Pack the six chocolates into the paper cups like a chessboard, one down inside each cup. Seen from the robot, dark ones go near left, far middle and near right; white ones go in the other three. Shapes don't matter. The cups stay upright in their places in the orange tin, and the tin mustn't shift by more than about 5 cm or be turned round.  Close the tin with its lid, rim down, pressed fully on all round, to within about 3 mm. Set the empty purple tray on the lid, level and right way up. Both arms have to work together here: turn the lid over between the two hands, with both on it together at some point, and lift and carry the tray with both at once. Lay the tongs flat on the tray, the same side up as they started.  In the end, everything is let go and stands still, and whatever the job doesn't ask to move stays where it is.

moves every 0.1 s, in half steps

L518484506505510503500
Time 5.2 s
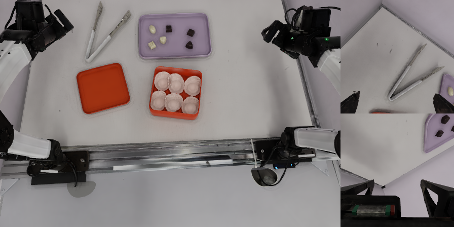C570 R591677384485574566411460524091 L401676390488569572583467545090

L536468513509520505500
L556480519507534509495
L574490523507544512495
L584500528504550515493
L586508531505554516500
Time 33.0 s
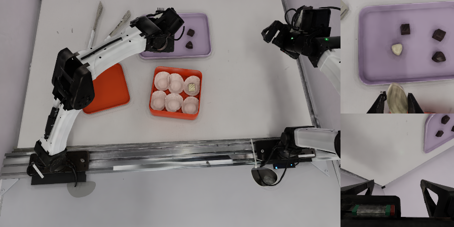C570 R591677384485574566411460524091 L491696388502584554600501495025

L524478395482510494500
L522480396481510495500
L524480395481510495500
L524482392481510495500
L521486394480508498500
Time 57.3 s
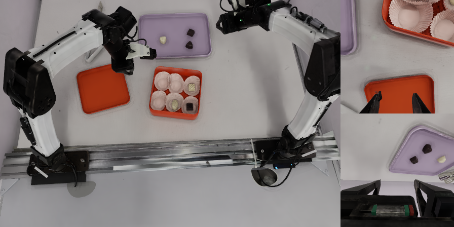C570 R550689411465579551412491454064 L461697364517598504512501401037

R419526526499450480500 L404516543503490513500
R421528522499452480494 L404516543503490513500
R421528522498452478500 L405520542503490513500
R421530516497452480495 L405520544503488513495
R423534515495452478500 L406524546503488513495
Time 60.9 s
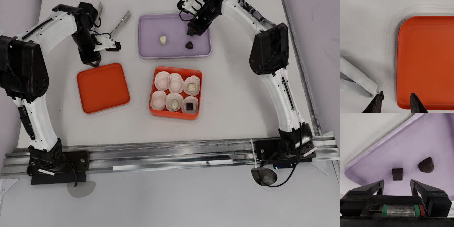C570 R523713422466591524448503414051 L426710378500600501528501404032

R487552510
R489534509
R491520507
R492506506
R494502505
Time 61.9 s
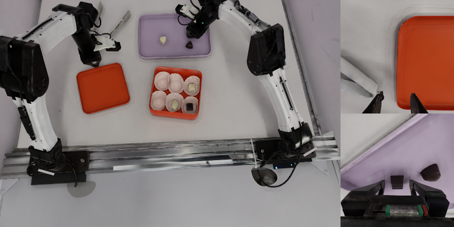C570 R521718422465591524449504414046 L426710378500600501528501404032

R501502502500502500493
R501500502500502500493
R501500502500502500493
R503500500500500500493
R503500500500500500493
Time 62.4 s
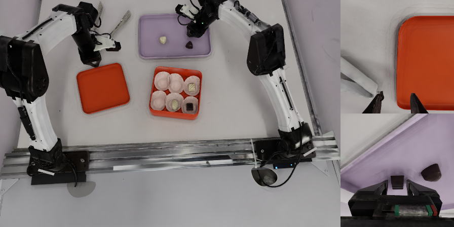C570 R521718423465590525449504414034 L426710378500600501528501404032

R503500500499500498493
R503500500500500500493
R501498502500500500493
R501498502500500500493
R501498502500500500493
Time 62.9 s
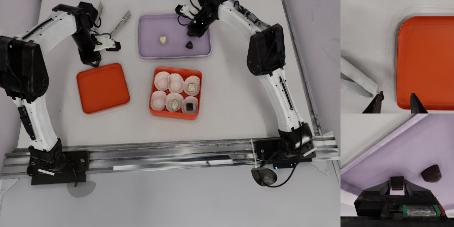C570 R521719422465590525449503414024 L426710378500600501528501404032

R501496502500500500493
R501496502500500500495
R501498502500500500506
R501470504504500502500
R499444506508500504500
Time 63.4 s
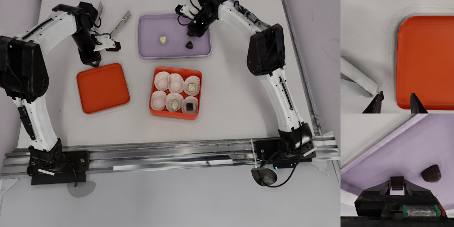C570 R521718422465591524449503414024 L426710378500600501528501404032

R502424506509500505500
R504404505512500506500
R508394501511500504500
R513388497509502505500
R515394496508502504500
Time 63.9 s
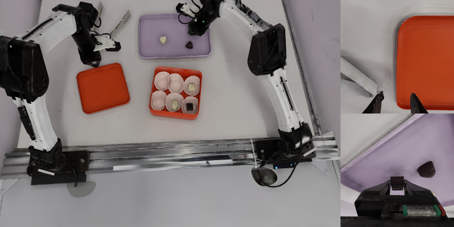C570 R522714421466591523449503414024 L426710378500600501528501404032

R517410492504500502500
R515426490
R515438493503500500500
R513446494
R512446499
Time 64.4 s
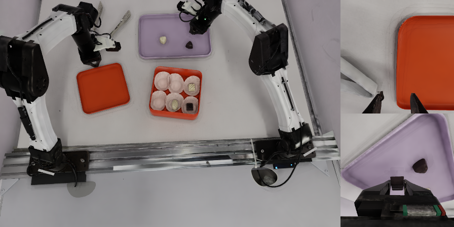C570 R523711419467592521449501414024 L426710378500600501528501404032

R508444504508500504500
R506442508509500505500
R506442508509500505500
R506446508509500505500
R503454508508500504500
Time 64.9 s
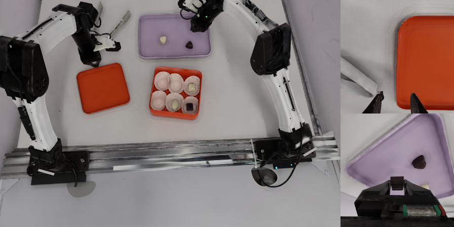C570 R524705419466591523448503415024 L426710378500600501528501404032

R502474506
hold
R500518497
R499522496
R499520496
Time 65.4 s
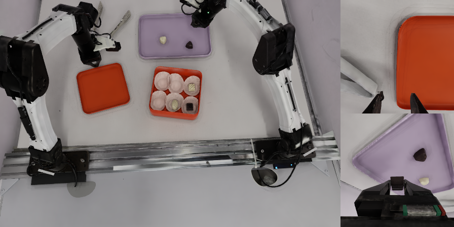C570 R524701420465590526448504414024 L426710378500600501528501404032

R500520497
R500520497
R500520497
R500518497
R500518497
R500518497
R491484489504498502500
R481446482509494505500
R470436462511490504500
R458408454517488509500
R445404434517484509500
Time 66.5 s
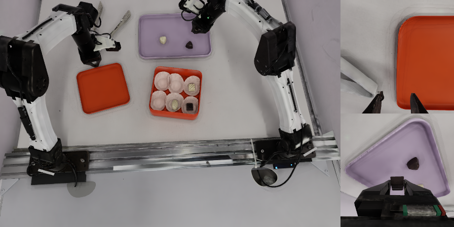C570 R524704414467592521451502413024 L426710378500600501528501404032

R436408426519482508500
R436420428516480508500
R443436428515482506500
R450444427512484503500
R453446428512484503500
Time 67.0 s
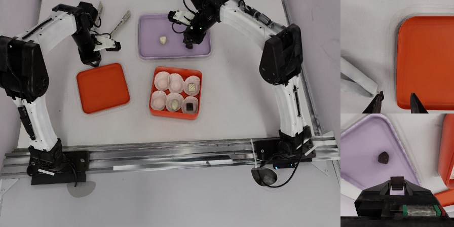C570 R514699397464592517462502408024 L426710378500600501528501404032

R451440429514484504500
R450440427515484506500
R452442426514486504500
R453444428512486506500
R453448428512488506500
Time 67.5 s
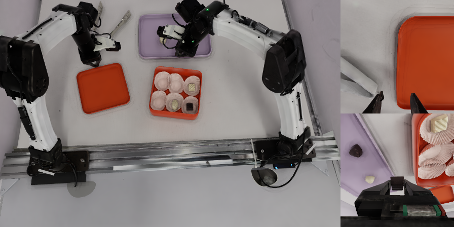C570 R506697381463592512474502404024 L426710378500600501528501404032

R455452426511488504500
R456454425511488504500
R453454425509490505500
R456458422509490505500
R456456422509490505500
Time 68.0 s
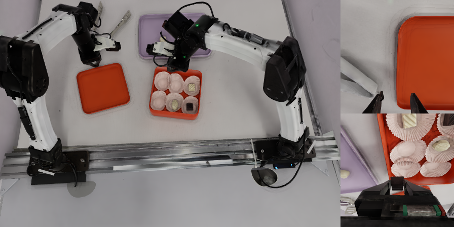C570 R498697365464593508485502401024 L426710378500600501528501404032

R456456422508490507500
R456456425508492507500
R458460424508492507500
R458464424508492507500
R461478431508494507500
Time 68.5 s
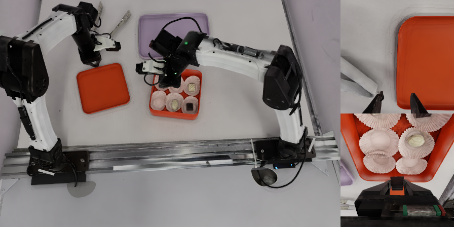C570 R491698348465594503496502400024 L426710378500600501528501404032

R463490440508494507500
R469512461506498508500
R473528478506500508500
R479546493508504507500
R484560500505506503500
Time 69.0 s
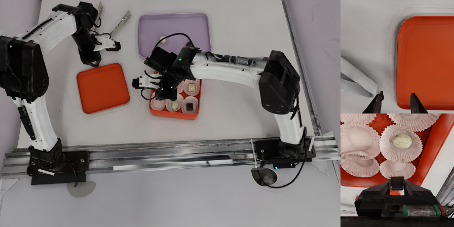C570 R489705341465594502500502400024 L426710378500600501528501404032

R487572500504506502500
R487582500502504499500
R487558500
R484528502505504503500
R482500504507504505500
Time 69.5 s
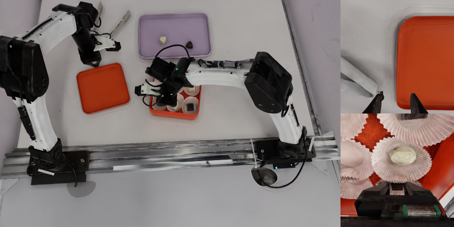C570 R489718340467595501500501400024 L426710378500600501528501404032

R486494501507504505500
R490492500505504503500
R490492500505504503500
R492494499504502502514
R494494499503502500510
